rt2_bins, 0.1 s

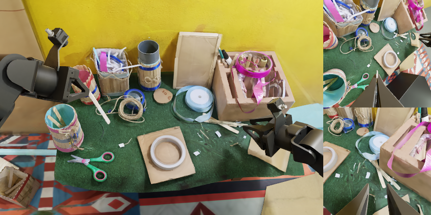R 516 -215 99, 66 49 -57, 59 -81 -1, 28. L 554 197 234, 26 -60 -75, -46 -76 45, 0. Camera 184 93 738, 53 -10 -84, -10 -99 6

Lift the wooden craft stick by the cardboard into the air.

0 133 121 126 126 130 125 184 128 135 130 133 125 129 255
